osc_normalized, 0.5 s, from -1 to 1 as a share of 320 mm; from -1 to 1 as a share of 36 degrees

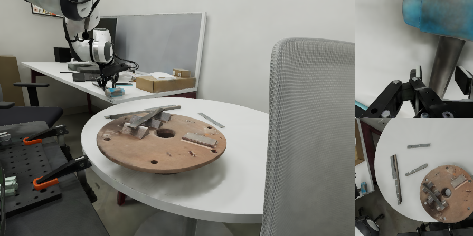R 517 673 24, 19 27 -94, -95 -17 -24, 47. Camera 150 -499 298, 57 75 -34, 81 -58 9

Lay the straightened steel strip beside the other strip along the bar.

[0.001, -0.002, 0.080, -0.003, 0.002, -0.002, -0.10]
